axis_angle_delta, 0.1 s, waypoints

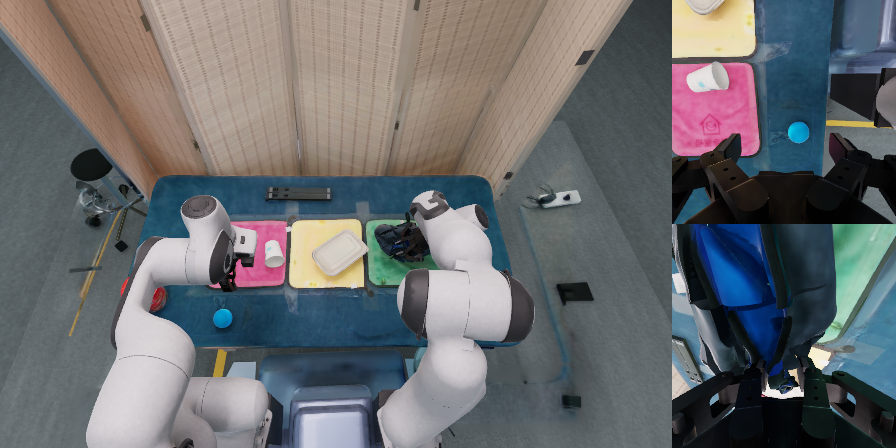R 493 -256 144, 15 53 -83, -96 -14 -26, 27. L 332 244 309, 0 0 -100, -100 0 0, 85. Camera -93 -24 1251, 53 -1 -85, -1 -100 1

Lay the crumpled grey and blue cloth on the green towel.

right position: 0.2 -0.1 0.9; rotation: 0.37 0.78 0.50 0.5; gripper: 0.0
